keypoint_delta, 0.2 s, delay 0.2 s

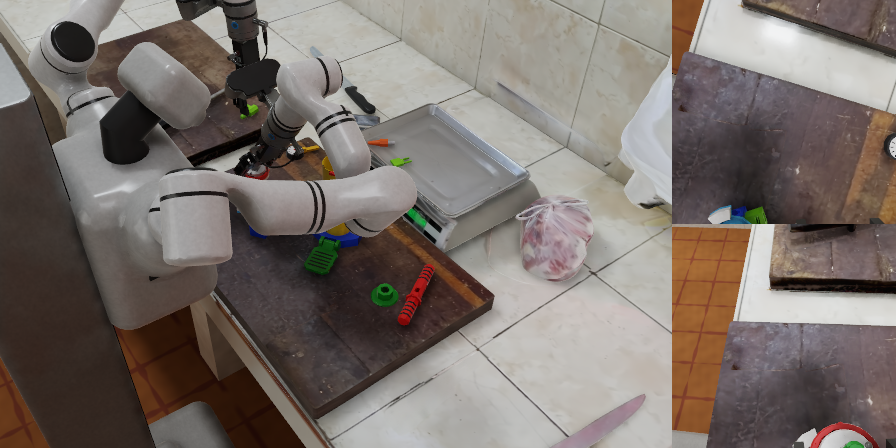R -149 807 1021, -36 84 41, 76 0 65, 58. L -159 749 1149, 4 100 -1, 60 -2 80, 48. Camera 1010, 0 68 73, 100 0 0

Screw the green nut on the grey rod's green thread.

R509478489496500497503500503 L500500500503500504497500496
